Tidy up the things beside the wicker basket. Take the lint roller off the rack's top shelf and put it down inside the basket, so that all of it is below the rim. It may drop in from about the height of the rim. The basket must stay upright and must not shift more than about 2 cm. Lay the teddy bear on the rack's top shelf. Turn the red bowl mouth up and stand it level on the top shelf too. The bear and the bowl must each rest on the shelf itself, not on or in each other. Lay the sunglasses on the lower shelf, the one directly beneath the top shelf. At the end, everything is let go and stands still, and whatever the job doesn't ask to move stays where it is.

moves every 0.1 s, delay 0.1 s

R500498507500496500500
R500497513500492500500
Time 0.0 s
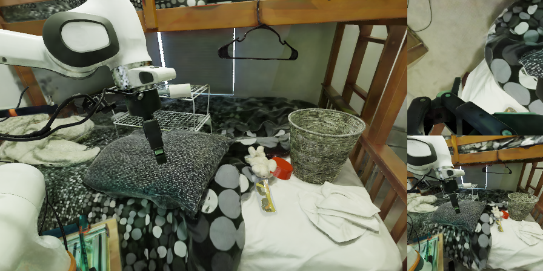C529 R469573348517596479470525592089e361502290

R501494526501484499500
R501491537501478498500
R502488544501474498500
R502487547501472499500
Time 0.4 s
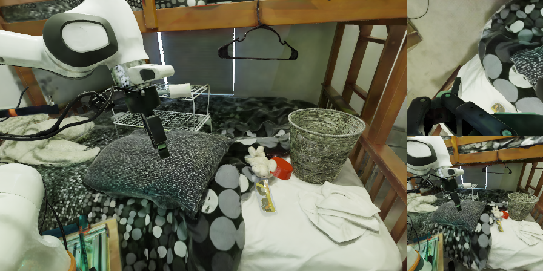C529 R469573354521596483457525587089e363501289

R503486548501471499494
R503487548501471499494
R504487548501471499494
R504487548501471499500
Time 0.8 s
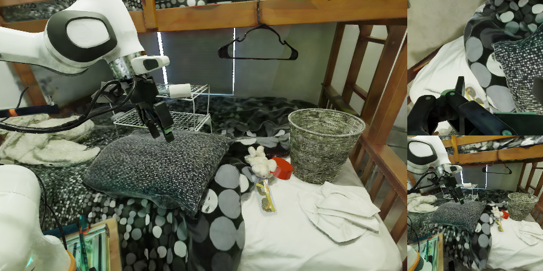C529 R469570367527596491435525572082e367499286

R504486547500471499500
R504486547500471499500
R504486547500471499500
R505486547501471499500
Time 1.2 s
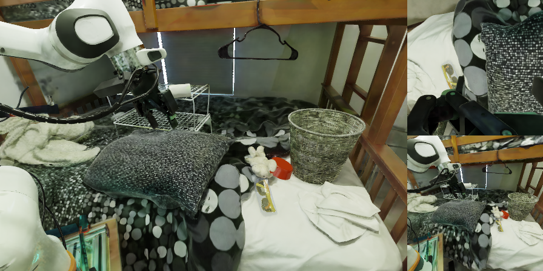C529 R468567380529596500418525551081e373496287

R504487547501471498495
R504487547501471498495
R502487547500471497494
R500487547500471497500
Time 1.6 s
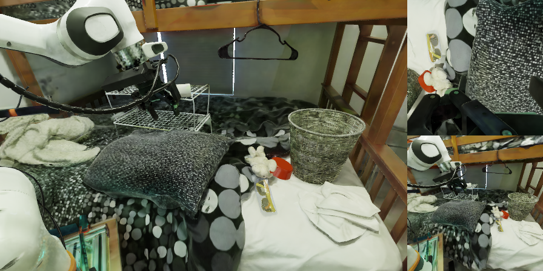C529 R468564393530595510407526526076e380493288

R498487547500471496500
R497488547500471495500
R496488546501472495500
R495489546501472494500
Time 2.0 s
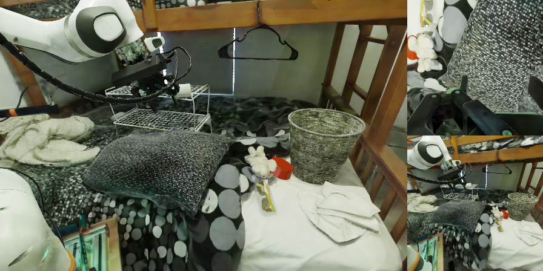C529 R465561406529594519404530500074e386491290

R493489545501472494500
R491490545501472493500
R489490545501472492494
R488490544501472492494
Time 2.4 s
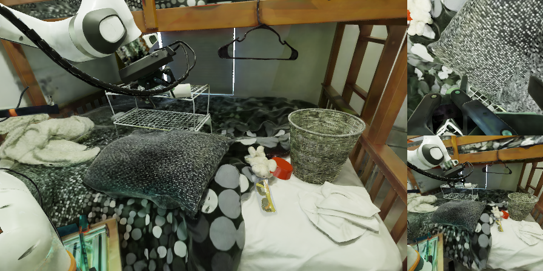C529 R461560418528592528410535474074e391489292

R486491544501472491494
R485491544502472491500
R483491543502472490500
R481492543502473489500
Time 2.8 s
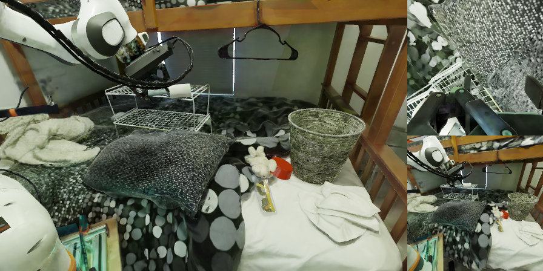C529 R455558430526589536423542452067e395488295

R479492542502473489500
R477493542503473489500
R475493542503473488500
R474494542503473488500
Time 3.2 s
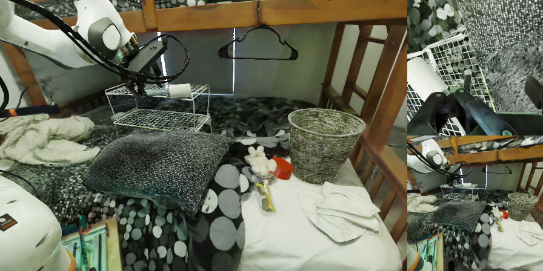C529 R447557440524586545443550435067e399487298

R474494542503474488494
R473494542504474488494
R473493542504474487494
R472494542504474487500
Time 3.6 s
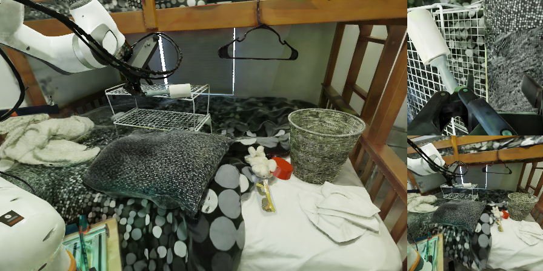C529 R438557451521582554468558425061e401487302

R474494541503475488500
R477494537503478490500
R482494533503481491500
R490494525503487494500
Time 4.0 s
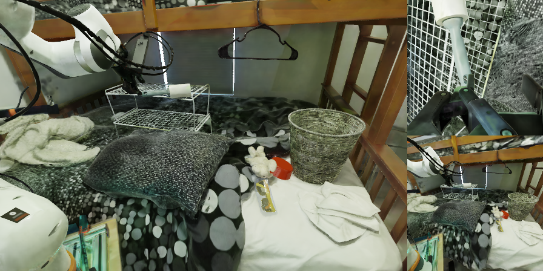C529 R429557460516578560492562422060e404486307

R492494521502489495500
R493493519502491495500
R492493518502491496500
R493493517503492496500
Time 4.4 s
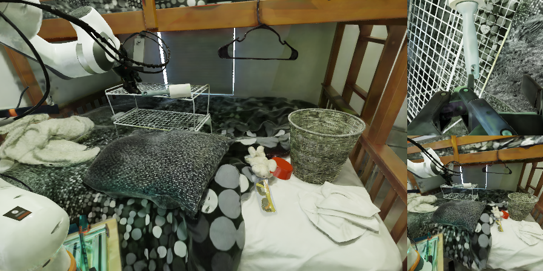C529 R426557464513577562504562422060e405487311

R493494516503492497500
R494494516502493497500
R494494515502493497500
R494493515502494498500
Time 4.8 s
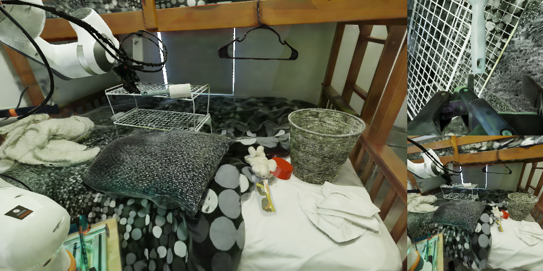C529 R423557467512576564511563423060e406487313

R496494513502495499500
R498494511502497499500
R500494509
R500494508
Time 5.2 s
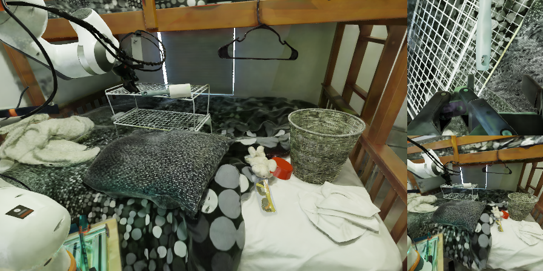C529 R422557469511576565515563424060e406487314

R500494507
R500494507
R500495506
R500497504
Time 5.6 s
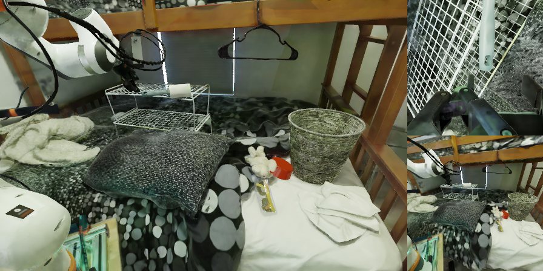C529 R422556470511575565516564424060e407487314

R500499502
hold
hold
hold
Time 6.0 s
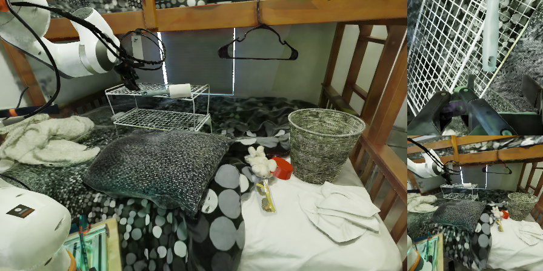C529 R422555471510575566516564425060e407487315

hold
R507505505
R514510511500501500500
R521518521500502499500
R523524527
R524525529499502498500
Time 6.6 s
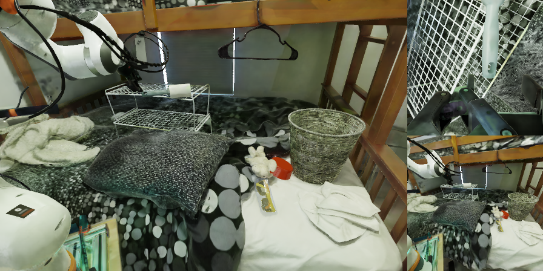C529 R425558473510575566515564425060e408487318

R519519523
R513516521
R509512518
R506511516
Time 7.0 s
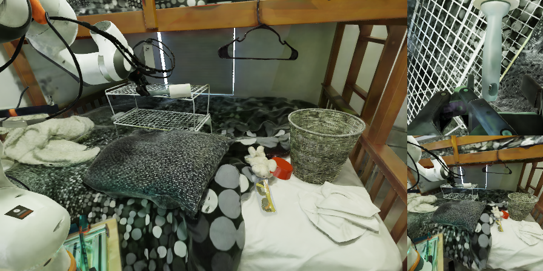C529 R430565480511575565517563424060e412489327

R506510513
R506509511501503500500
R506508510501503500500
R506507509
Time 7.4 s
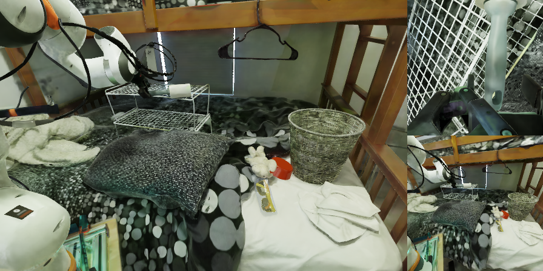C529 R430569483512575565517563424060e413491331

R506506508
R506506508
R505504507
R504502505
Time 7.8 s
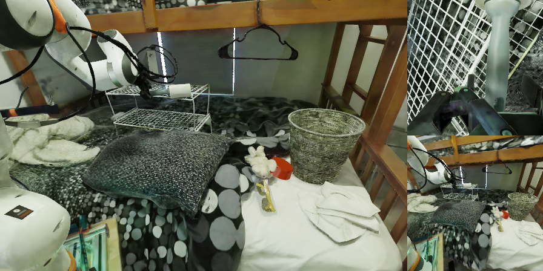C529 R431571485512575565517563424060e414492334

R504500503
R504499502
R503498501
R503499500
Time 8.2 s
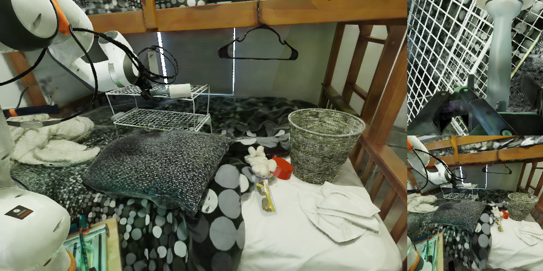C529 R431571486512575565516563424060e415492335

R502500500
R501500500500501501460
R500500500500500501460
R499500500500500500460
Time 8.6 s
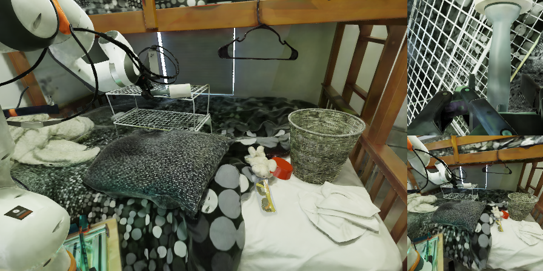C529 R432571486513575565515564424053e415493335

R498500500500499500460
R498500500500499500461
R499500500500500500471
R500500500500500500477
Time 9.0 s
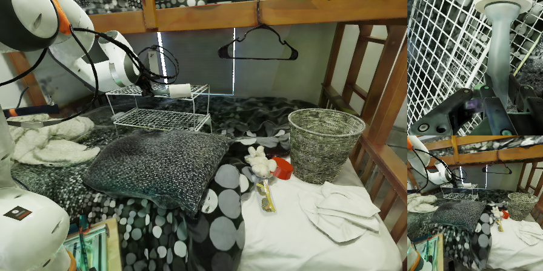C529 R432571486513575565515564424023e415492335

R500500500500500500477
R500500500500500500477
R500500500
R500500500
hold
R500500500
hold
R500500500
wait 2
R498489496
R497478493
R505460484501502501490
R513445474502504502490
R528452468502507502490
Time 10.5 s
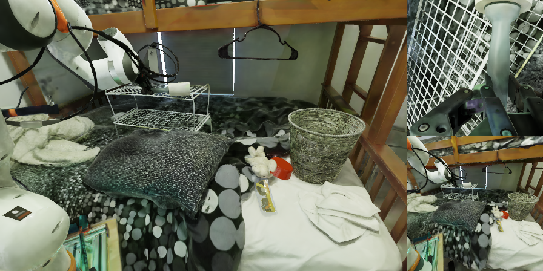C529 R432567487512574567512565425023e414492333

R537465465502508502490
R542482464502509502490
R532495470500507502490
R532498472501507502490
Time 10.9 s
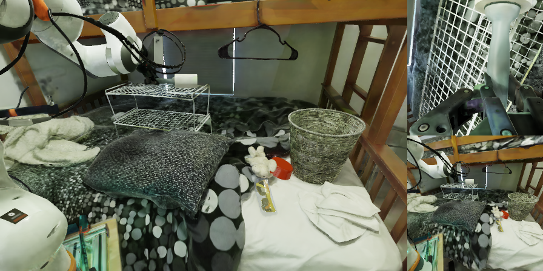C529 R443556481516571568502569427023e413489326

R533497473503508503490
R539495472504509503490
R531494475503507502490
R533494474503507502490
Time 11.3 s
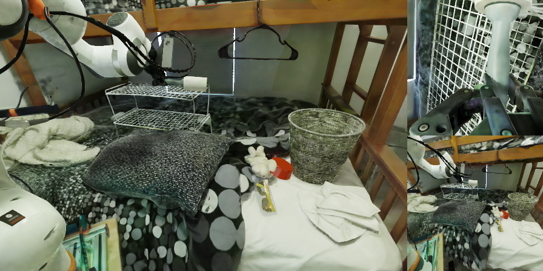C529 R454556476520571568493570429023e413489324

R533493474504508502490
R538493472505509502490
R530494475504507502490
R531494475504507502490
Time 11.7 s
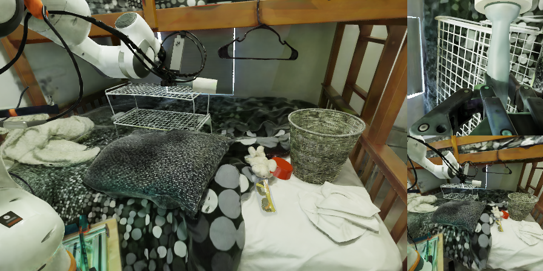C529 R465556472523569569483573433023e414489323

R533493475504508502490
R538493473504509503490
R530493476503507502490
R531493476503507502490
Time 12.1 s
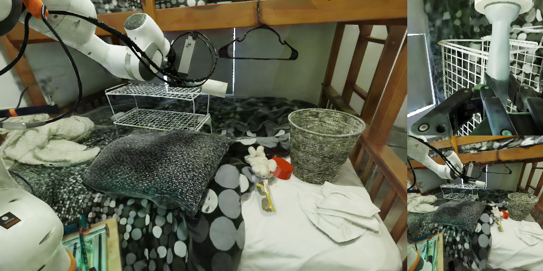C529 R477555468527567569474574438023e415489322

R532493477504507502490
R538493475505508503490
R530494478504506501490
R532495479504507501490
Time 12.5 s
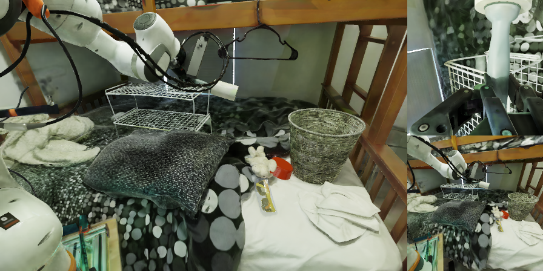C529 R488554463531565569465575444023e416489322

R533496481504508502490
R539496480505509503490
R532497484503506502490
R535497486504506501490
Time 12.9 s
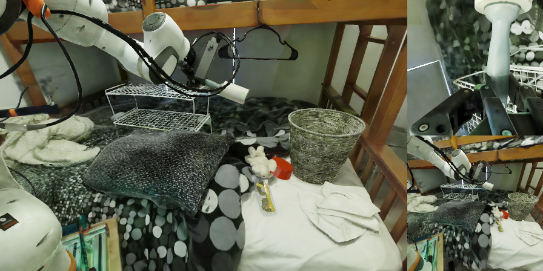C529 R498554458535564569458576451023e417489321

R538495489505507501490
R544494490506509502490
R536495493504506501490
R538495494504506501490
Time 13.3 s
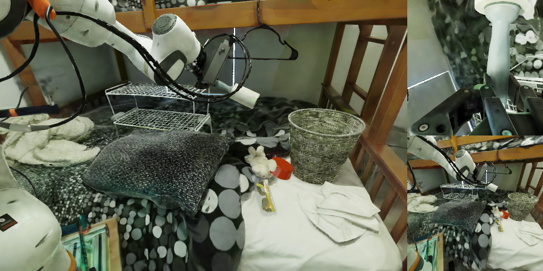C529 R509554454539562568451577459023e419489323

R541494494505507501490
R546493493507509501490
R538494495505506500490
R540495496505506500490
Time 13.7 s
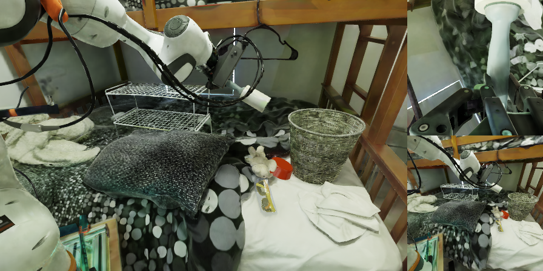C529 R520554451543559568445577468023e422490325

R542494497506507501490
R547493497507508501490
R538494499505506500490
R539494500506506500490
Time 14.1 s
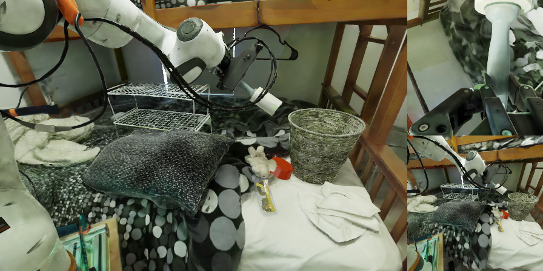C529 R532554448547557567440577477023e426492329

R541494501507507500490
R547493501508508500490
R538493502506506499490
R541494503507506499490
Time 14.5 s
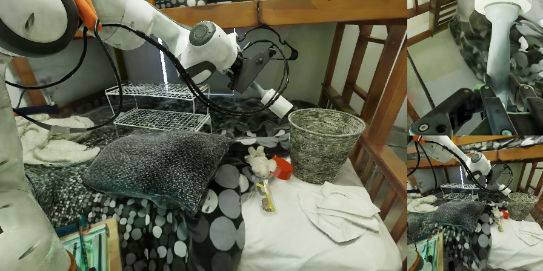C529 R544554447552554567436576488023e431495333

R543494504508507499490
R548493504509508500490
R539493504507506499490
R541493505507506499490
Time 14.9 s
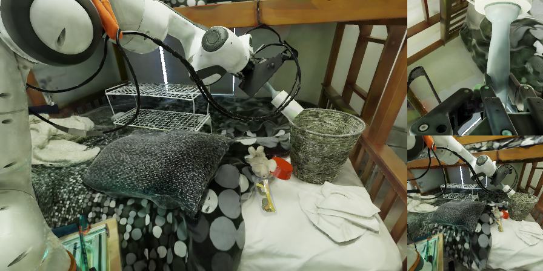C529 R555554446556550566434575499023e437499336

R543493506508507499490
R549492507510508499490
R540492507508506499490
R542493507509507499490
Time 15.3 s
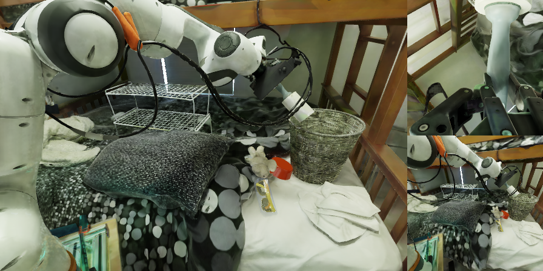C529 R567554446561546565434574509023e443504340

R544493507510508499490
R549492508512509500490
R540492508510507499490
R542496507510507500490
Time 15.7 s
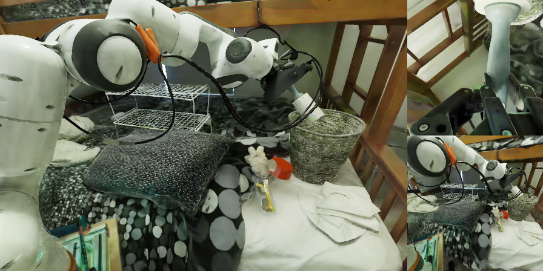C529 R579555446565542563434573520023e450511344

R544499507512509501490
R548500507513510502490
R538499507510508501490
R536506507511507501490
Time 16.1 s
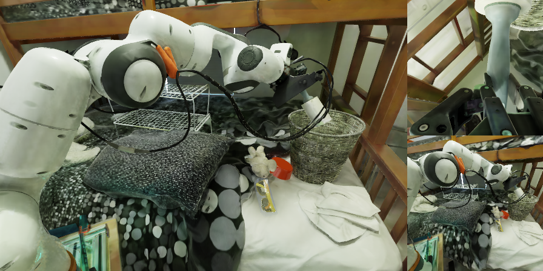C529 R591557446569538561434567533023e457520348

R532513510513507503490
R531515509513507503490
R528523506514508505490
R524528504515508506490
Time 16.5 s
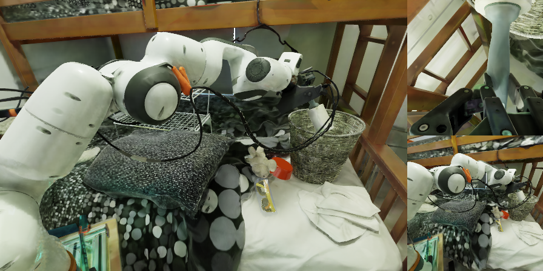C529 R599564446572536559433560544023e462530352

R519529504515507507490
R514518504512505504490
R511513504511504503490
R509508504510503503490
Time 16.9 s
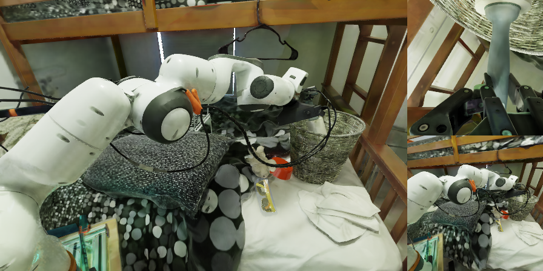C529 R604576446573536558432549555023e467540353

R507506504509502502490
R506505503507502501490
R505504503506502501490
R504502504504501500490
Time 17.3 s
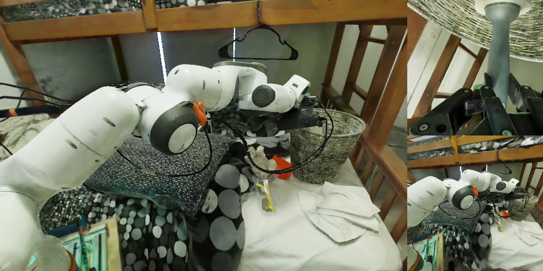C529 R605581446573534559432540561023e469546353

R503500504504501500490
R502499505504501500490
R502499505504501500490
R502499504504500500490
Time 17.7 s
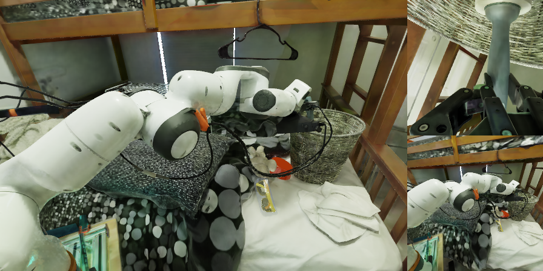C529 R606585446574534558432537563023e470549353

R501496504503500499490
R501494504
R501491504
R500490505
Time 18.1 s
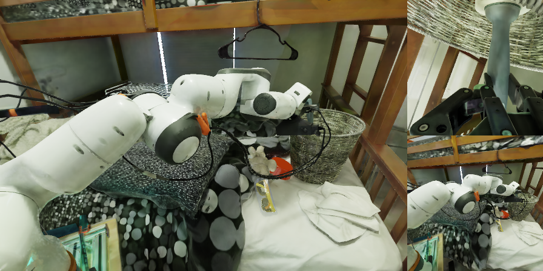C529 R607587445574534558432534565023e470551353

R499490505
R499490506
R499492505
R499495503
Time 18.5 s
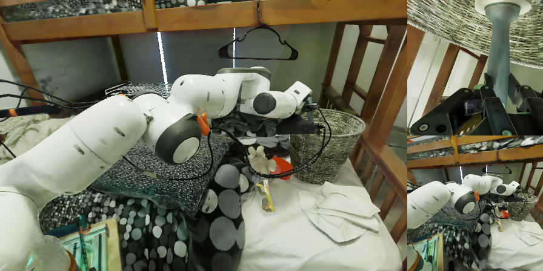C529 R607585446574533559433535565023e470551354

R498498503
R498500502
hold
hold
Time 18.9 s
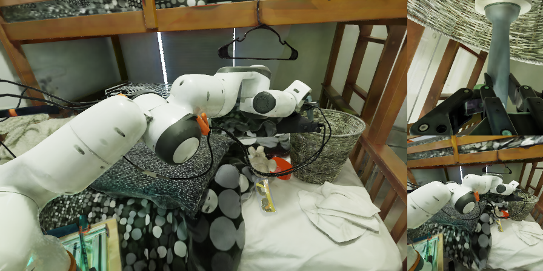C529 R607584447574532559433536564023e470551354

hold
hold
hold
R500500500500500500530
R500500500500500501530
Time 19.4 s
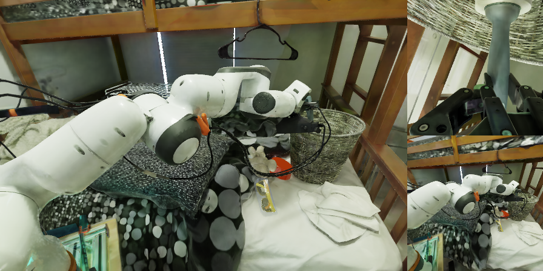C529 R607584447574532559433536565023e470551354

R500500500500500500530
R500501500500500501522
R500502500500500501513
R499503500
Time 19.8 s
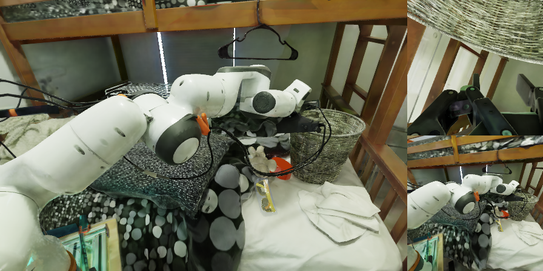C529 R607583447574532559433536565051e470551354

R499502501
R499502501
R499502500
R499502501
